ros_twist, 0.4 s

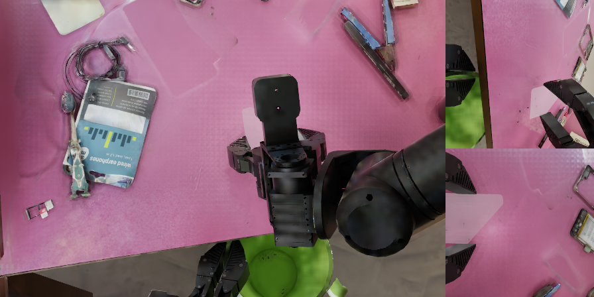R 405 -64 30, 47 -1 -88, -2 -100 0, 71. L 274 16 -42, 73 -43 -52, -32 -90 29, 9. Camera 158 48 1026, 24 -4 -97, -17 -99 0

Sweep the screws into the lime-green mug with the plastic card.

right_twist: {linear: {x: 0.112, y: -0.040, z: -0.014}, angular: {x: -0.01, y: -0.05, z: -0.06}}
right_gripper: {position: 0.060}
left_twist: {linear: {x: 0.000, y: 0.000, z: 0.000}, angular: {x: 0.00, y: 0.00, z: 0.00}}
left_gripper: {position: 0.000}
